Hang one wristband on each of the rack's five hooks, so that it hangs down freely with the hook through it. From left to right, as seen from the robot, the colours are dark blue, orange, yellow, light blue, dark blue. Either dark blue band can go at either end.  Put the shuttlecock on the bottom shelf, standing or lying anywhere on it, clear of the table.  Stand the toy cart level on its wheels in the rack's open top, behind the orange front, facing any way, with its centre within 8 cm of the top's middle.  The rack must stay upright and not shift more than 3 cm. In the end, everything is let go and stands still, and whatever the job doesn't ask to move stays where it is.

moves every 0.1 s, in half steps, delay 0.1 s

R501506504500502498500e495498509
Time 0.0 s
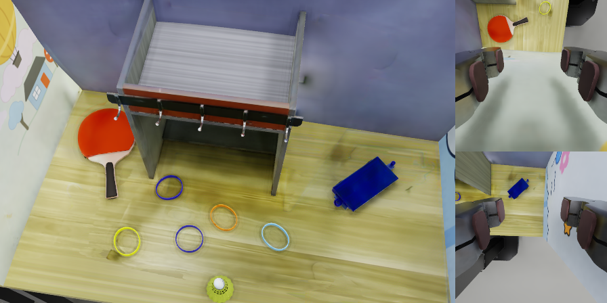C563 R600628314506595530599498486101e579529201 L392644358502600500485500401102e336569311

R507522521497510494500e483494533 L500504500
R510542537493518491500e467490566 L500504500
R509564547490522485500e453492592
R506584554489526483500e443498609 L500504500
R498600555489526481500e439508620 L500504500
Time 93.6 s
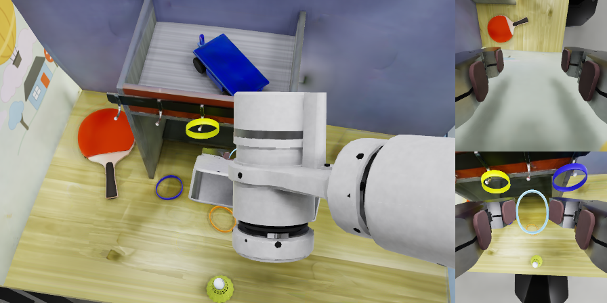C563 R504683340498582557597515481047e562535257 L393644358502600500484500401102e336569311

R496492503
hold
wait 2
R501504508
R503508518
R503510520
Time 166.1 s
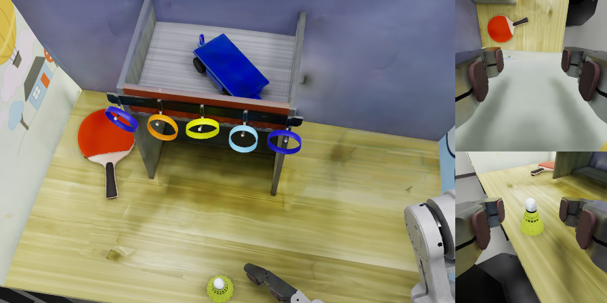C563 R502751297429541557564504577082e573660301 L393644358502600500484500401102e336569311

R491506505500500500493e525498506
R493506505e533498507
R494510511500500500507
R491506507
R491504507
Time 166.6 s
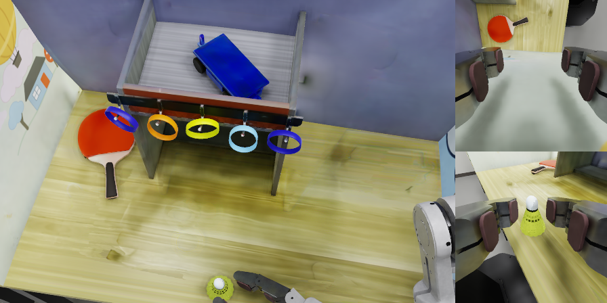C563 R499754298429541557563503577054e576660302 L393644358502600500484500401102e336569311

R491506507e523500503
R491506507e529502502
R497506509
R495504505
R495504505
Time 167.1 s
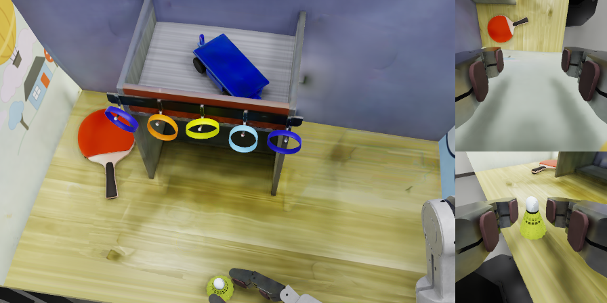C563 R497755300429541557563504577054e579660302 L393644358502600500484500401102e336569311

R493504505
R495504505e516502502
R496502503e522502501
R499502504
R497504505
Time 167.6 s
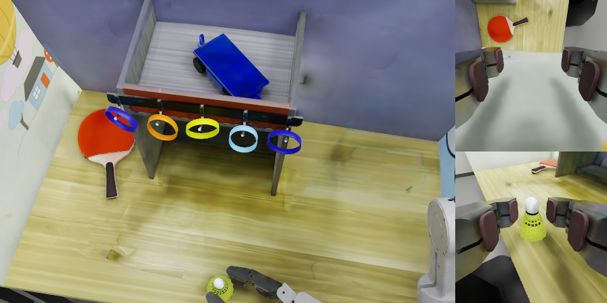C563 R496756301429541557563503577056e580660302 L393644358502600500484500401102e336569311

R497504505
R496502503
R496502503
R496502503
R496502503e514502500
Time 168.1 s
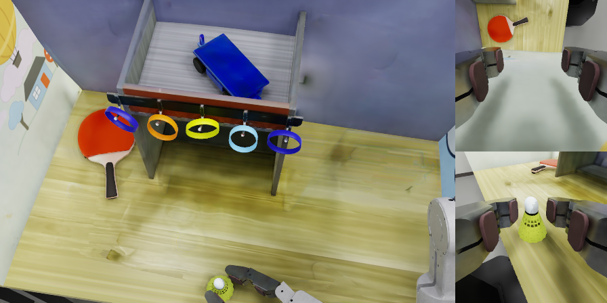C563 R495757302429541557563503577054e581660302 L393644358502600500484500401102e336569311

Re516502500
R503504504
R500504500
R500504500
R500506500
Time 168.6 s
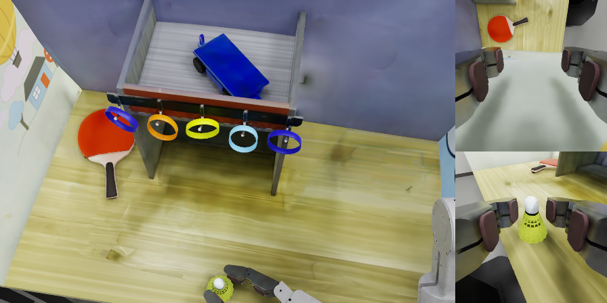C563 R495758302429541557563503577053e582660302 L393644358502600500484500401102e336569311

R500504500
R500502500500500500494
R500504500500500500492
hold
hold
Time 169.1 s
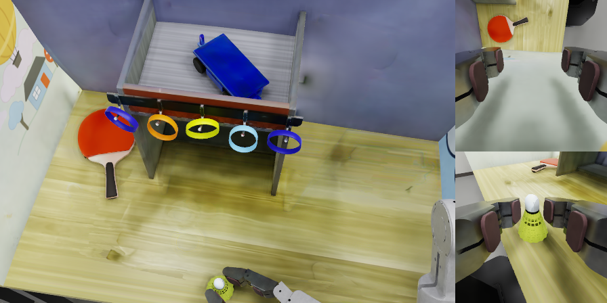C563 R494758302429541557563503577045e582661302 L393644358502600500484500401102e336569311

hold
hold
hold
hold
hold
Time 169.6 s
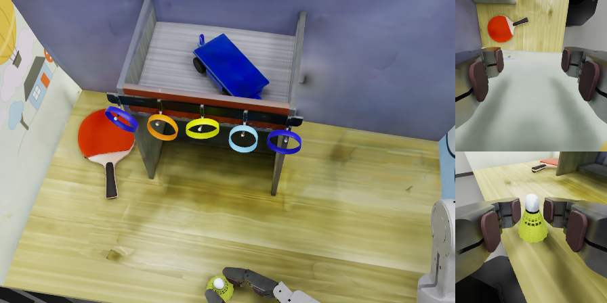C563 R494758302429541557563503577044e582661302 L393644358502600500484500401102e336569311

hold
R500500500500500500505
hold
hold
hold
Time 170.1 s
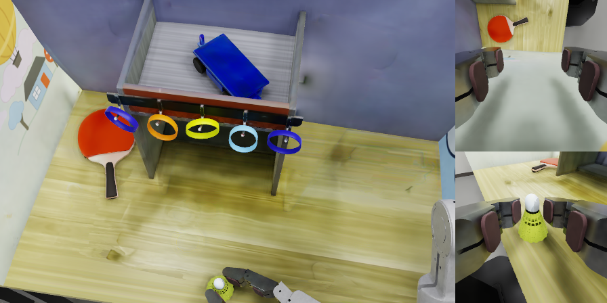C563 R494758302429541557563503577044e582661302 L393644358502600500484500401102e336569311

hold
R500500500500500500505
hold
hold
hold
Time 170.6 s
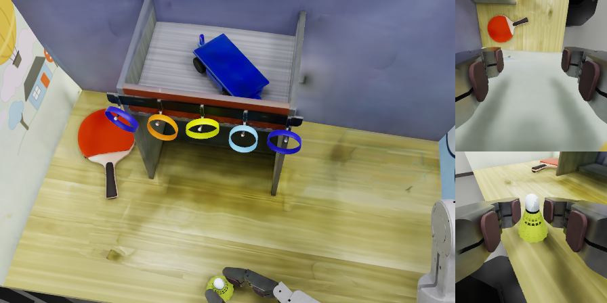C563 R494758302429541557563503577047e582661302 L393644358502600500484500401102e336569311

hold
hold
hold
hold
hold
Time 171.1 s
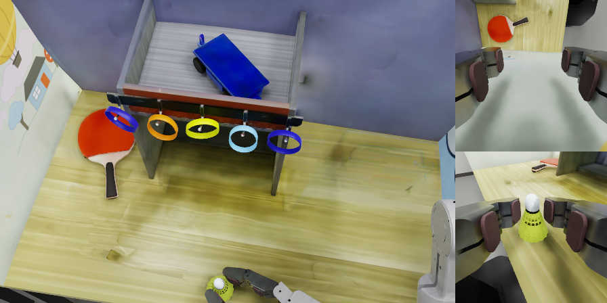C563 R494758302429541557563503577046e582661302 L393644358502600500484500401102e336569311

hold
hold
hold
hold
hold
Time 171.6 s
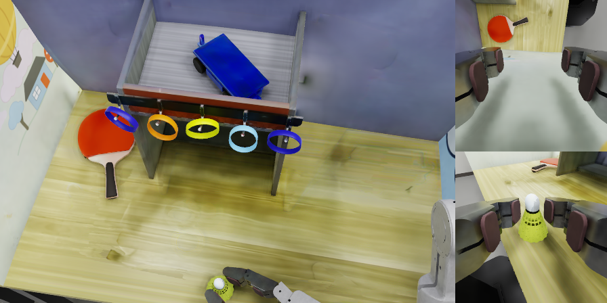C563 R494758302429541557563503577048e582661302 L393644358502600500484500401102e336569311

hold
hold
hold
hold
hold
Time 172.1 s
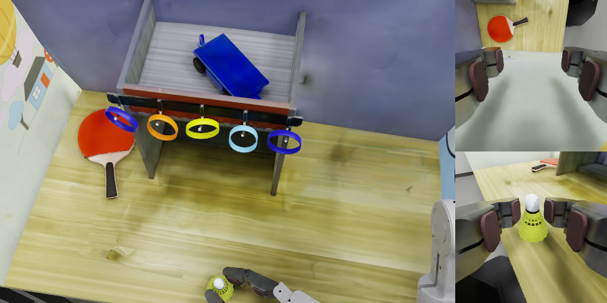C563 R494758302429541557563503577048e582661302 L393644358502600500484500401102e336569311

hold
hold
hold
hold
hold
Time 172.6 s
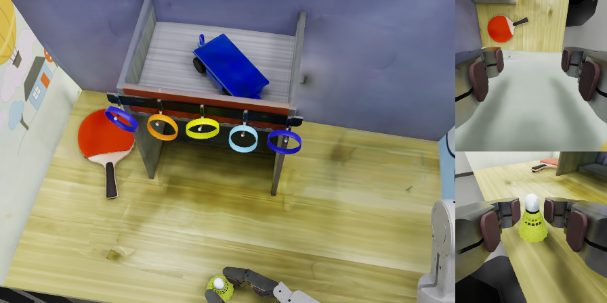C563 R494758302429541557563503577048e582661302 L393644358502600500484500401102e336569311

hold
hold
R500500500500500500505
hold
hold
